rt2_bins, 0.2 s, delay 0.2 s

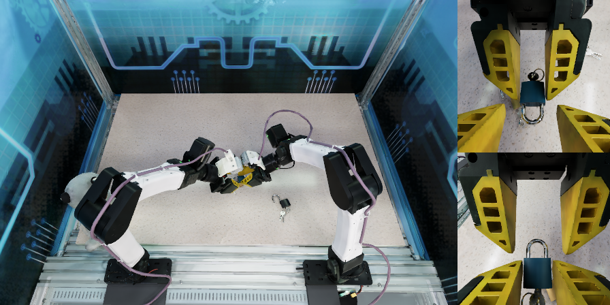R 288 -19 93, -23 83 -51, 97 26 -2, 24. L 282 11 99, 18 -74 -65, -97 -24 1, 46. Camera -166 19 938, 55 1 -83, 1 -100 -1

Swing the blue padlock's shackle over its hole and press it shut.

0 128 128 128 128 128 128 255 128 128 128 128 128 128 129
